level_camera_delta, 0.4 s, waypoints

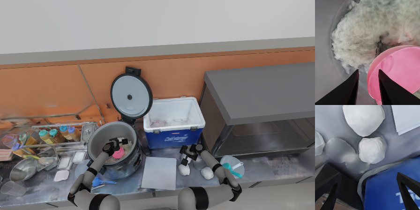R 230 1149 509, 8 99 14, -86 0 50, 89. L -356 1114 574, 1 95 32, 25 31 -92, 31. Camera 1305, -1 73 68, 100 2 0

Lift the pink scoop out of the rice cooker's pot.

R500500500500500500501 L500499501500500500469
